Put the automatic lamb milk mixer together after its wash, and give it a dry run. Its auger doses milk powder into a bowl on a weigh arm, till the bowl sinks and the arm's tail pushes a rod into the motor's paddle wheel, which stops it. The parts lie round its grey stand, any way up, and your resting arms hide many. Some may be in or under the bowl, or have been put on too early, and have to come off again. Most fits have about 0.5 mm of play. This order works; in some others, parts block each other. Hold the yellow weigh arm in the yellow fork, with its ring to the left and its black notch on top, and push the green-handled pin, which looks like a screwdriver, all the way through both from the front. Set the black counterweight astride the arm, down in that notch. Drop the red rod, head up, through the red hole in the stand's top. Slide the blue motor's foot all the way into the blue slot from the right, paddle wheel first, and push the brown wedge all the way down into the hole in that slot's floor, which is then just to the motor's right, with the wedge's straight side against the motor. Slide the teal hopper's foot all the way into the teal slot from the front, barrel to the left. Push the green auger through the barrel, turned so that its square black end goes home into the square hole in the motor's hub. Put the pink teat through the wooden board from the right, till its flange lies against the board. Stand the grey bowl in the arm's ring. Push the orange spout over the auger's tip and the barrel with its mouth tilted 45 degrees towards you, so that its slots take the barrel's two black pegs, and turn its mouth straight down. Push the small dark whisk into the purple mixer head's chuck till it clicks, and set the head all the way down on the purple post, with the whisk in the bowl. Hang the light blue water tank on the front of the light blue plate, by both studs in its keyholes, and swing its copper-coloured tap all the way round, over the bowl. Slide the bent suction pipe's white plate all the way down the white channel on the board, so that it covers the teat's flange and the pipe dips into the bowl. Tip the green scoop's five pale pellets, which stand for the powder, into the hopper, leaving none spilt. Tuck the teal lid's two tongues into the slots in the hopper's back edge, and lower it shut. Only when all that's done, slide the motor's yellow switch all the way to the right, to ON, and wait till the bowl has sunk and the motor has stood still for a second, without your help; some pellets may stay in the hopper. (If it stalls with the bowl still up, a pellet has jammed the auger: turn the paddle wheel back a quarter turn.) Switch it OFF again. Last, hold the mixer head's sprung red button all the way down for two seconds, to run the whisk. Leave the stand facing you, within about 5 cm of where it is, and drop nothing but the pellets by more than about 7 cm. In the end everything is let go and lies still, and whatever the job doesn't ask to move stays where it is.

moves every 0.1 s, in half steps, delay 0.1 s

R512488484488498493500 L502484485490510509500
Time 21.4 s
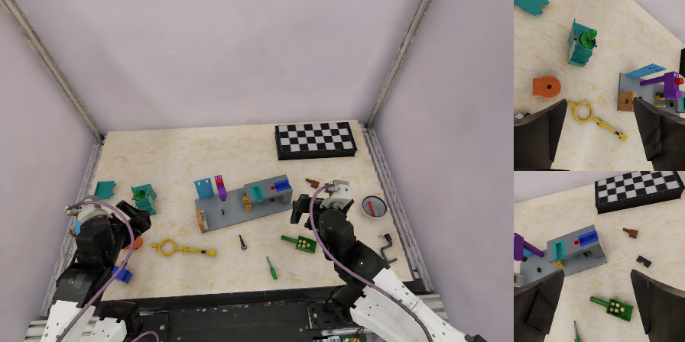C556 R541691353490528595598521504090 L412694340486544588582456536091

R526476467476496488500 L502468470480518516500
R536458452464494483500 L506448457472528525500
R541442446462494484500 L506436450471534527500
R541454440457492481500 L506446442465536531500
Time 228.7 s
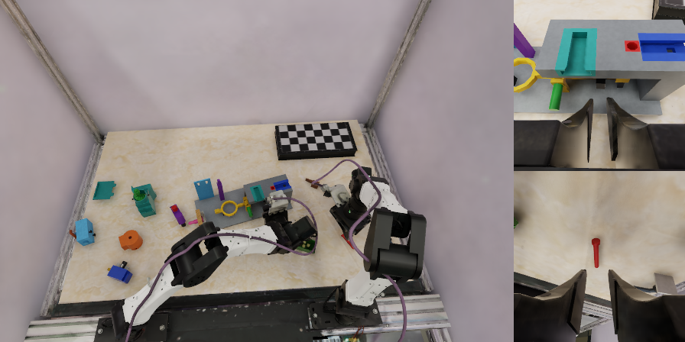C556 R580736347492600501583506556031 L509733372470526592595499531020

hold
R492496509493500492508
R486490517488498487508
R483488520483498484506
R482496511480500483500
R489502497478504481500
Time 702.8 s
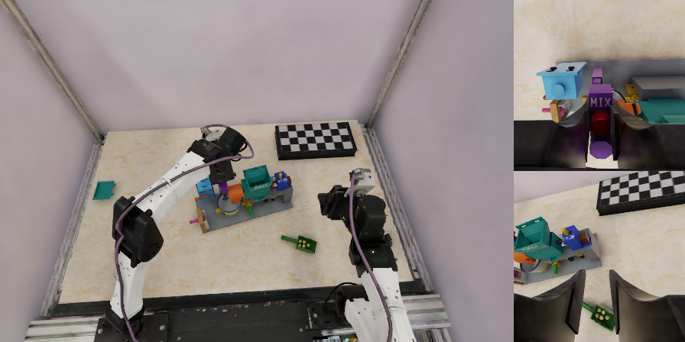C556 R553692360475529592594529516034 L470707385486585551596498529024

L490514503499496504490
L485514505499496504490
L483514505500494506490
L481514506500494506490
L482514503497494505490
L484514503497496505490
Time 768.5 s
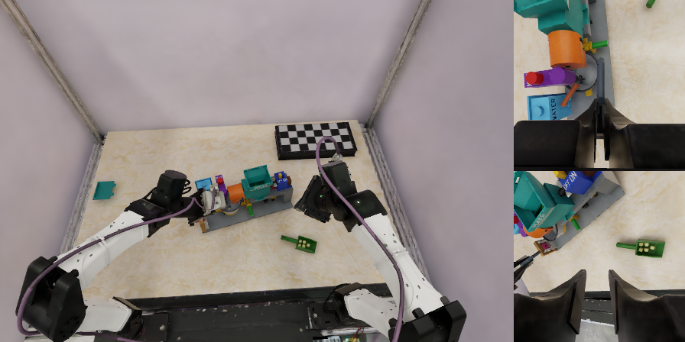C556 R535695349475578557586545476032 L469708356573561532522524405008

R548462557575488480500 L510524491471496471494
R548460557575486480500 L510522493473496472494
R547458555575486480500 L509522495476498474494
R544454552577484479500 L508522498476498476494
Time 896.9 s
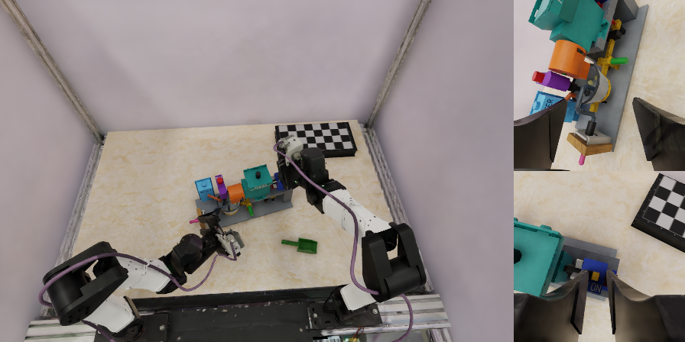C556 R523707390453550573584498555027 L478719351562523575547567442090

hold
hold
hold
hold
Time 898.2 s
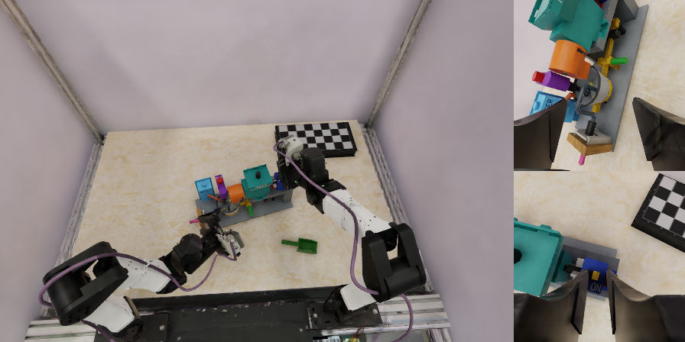C556 R523707390453550573584498555027 L478719351562523575547567442090

hold
hold
hold
hold
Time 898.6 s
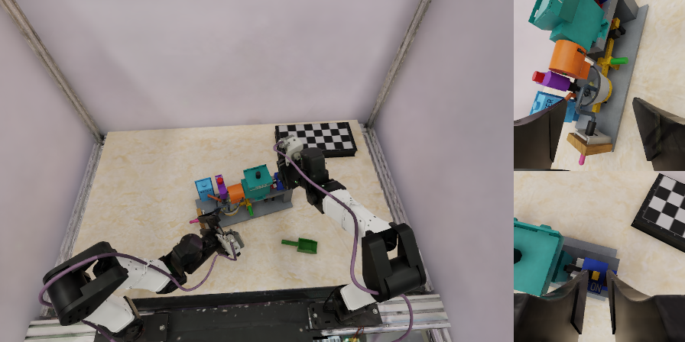C556 R523707390453550573584498555027 L478719351562523575547567442090

hold
hold
hold
hold
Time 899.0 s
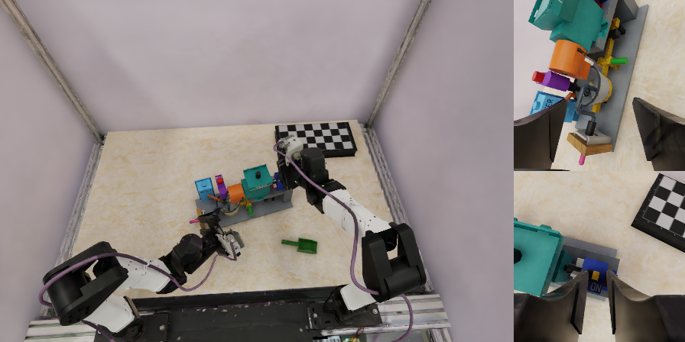C556 R523707390453550573584498555027 L478719351562523575547567442090

hold
hold
hold
hold
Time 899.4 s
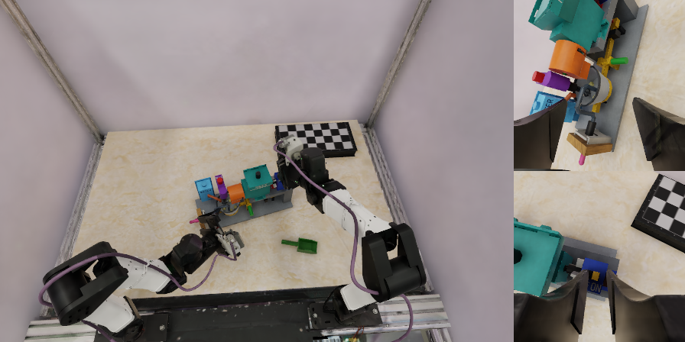C556 R523707390453549573584498555027 L478719351562523575547567442090

hold
hold
hold
hold
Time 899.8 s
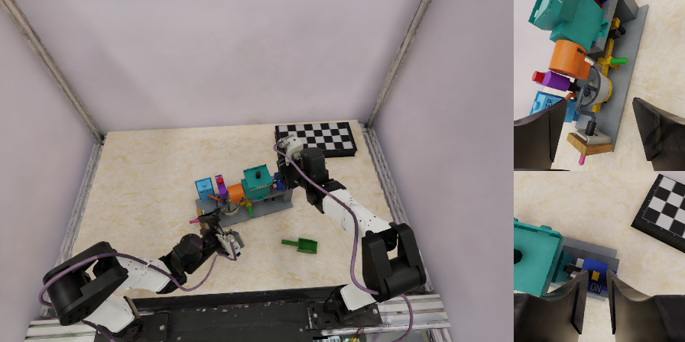C556 R523707390453549573584498555027 L478719351562523575547567442090

hold
hold
hold
hold
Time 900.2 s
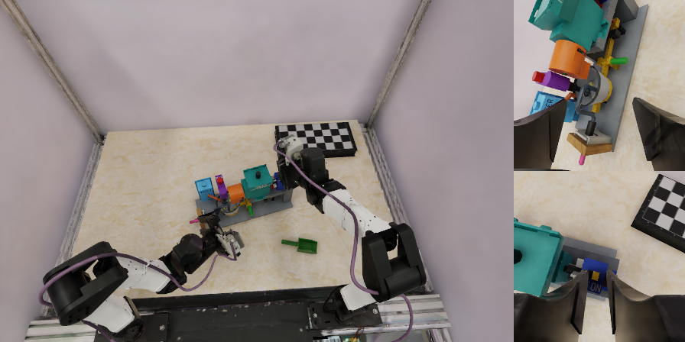C556 R523707390453549573584498555027 L478719351562523575547567442090

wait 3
R499500498
R495498497
R490500495
R486500494
R481500493
R481500493
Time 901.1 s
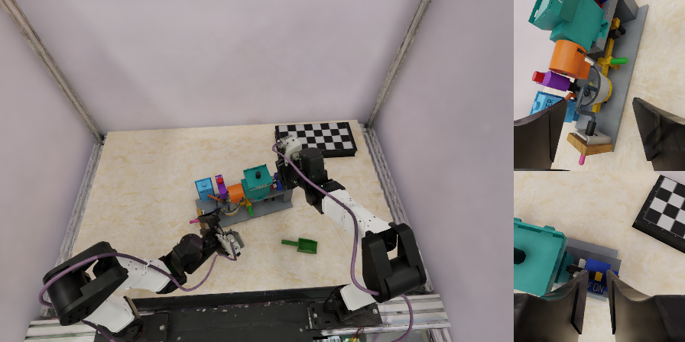C556 R522707389453549573583498555027 L478719351562523575547567442090

R484500494
R484500494
R481500493
R472498489497496505500
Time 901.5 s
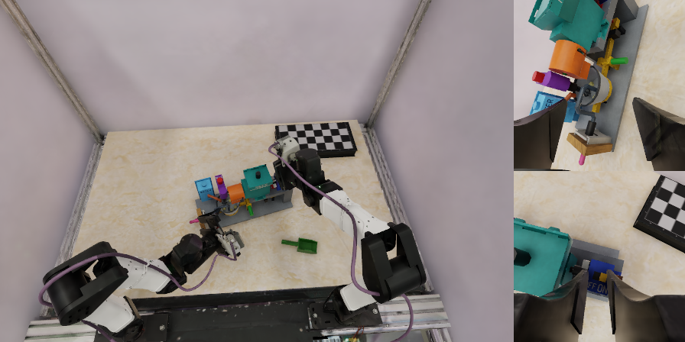C556 R521707389454550574584496554027 L478719351562523575547567442090

R464498485496490507500
R459496481496486509500
R456496478495484512500
R456496478495482512500
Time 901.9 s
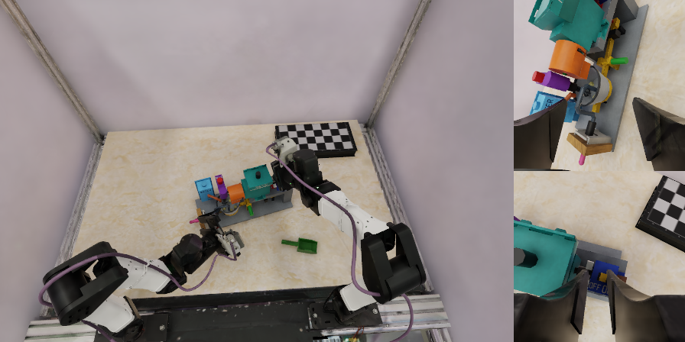C556 R519707388454550573584497555027 L478719351562523575547567442090

R456496478496482514500
R456496478495482512500
R456496478495482512500
R456496478495482512500
R456496478495482512500
R456496478495482512500
R456496478495482512500
R471498486496488509500
R483498492498494507500
R491500498497496505500
R491500496497496505500
R498500501499498504500
R503500503
R509500504499500502500
R514500506
R514500506
R519500509
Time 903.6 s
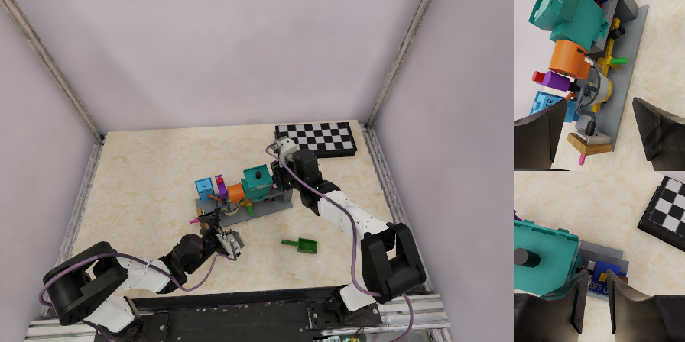C556 R518707388453550573583497555027 L478719351562523575547567442090

R524502510
R524502510
R519502509
R519502507
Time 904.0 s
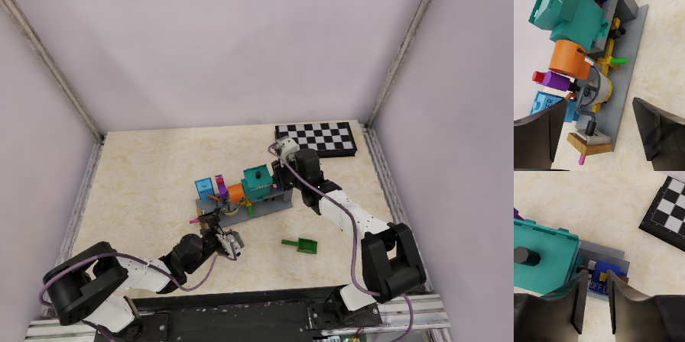C556 R519706388451549572583499556027 L478719351562523575547567442090

R519502509
R519502509
R519502509
R517502508501506498500
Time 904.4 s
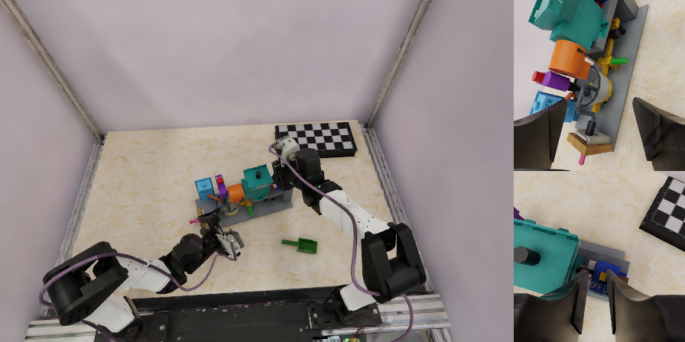C556 R519706388451549572582500557027 L478719351562523575547567442090

R514504506501506496500
R509504504
R509504504
R509504504
R507504502
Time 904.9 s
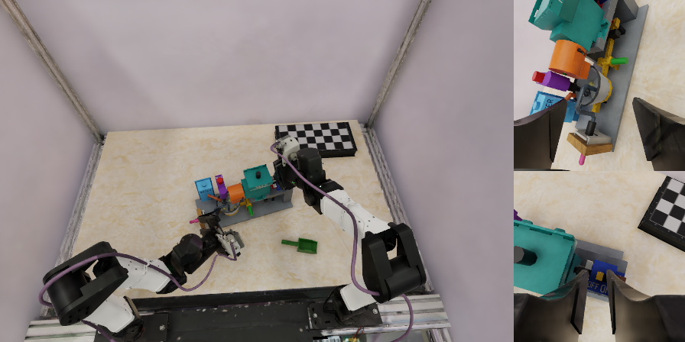C556 R520706389451549572583500556027 L478719351562523575547567442090

R507502502
R504502501
hold
hold
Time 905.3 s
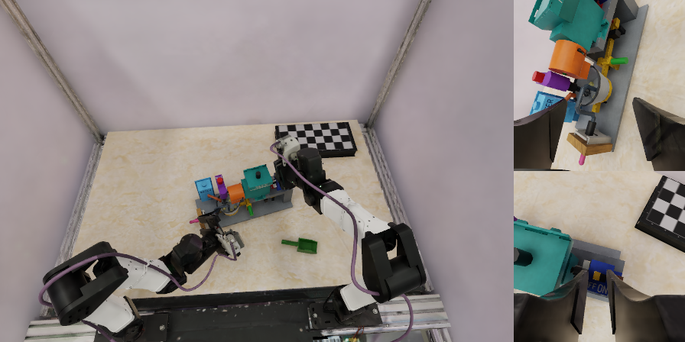C556 R520706389453549573583498555027 L478719351562523575547567442090

hold
hold
R502484493
R505468490
R508452485
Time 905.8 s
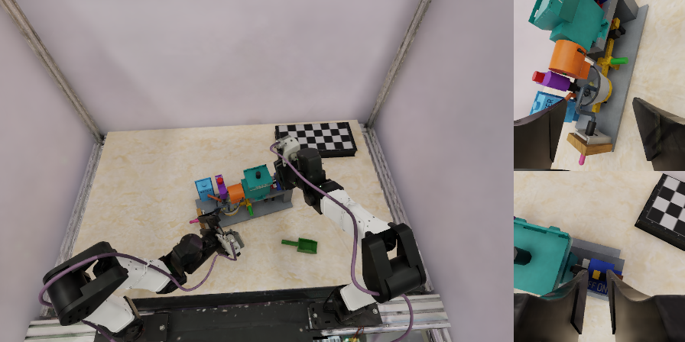C556 R521707388453551572584498555027 L478719351562523575547567442090

R510438485
R509438483
R511448480
R508472483
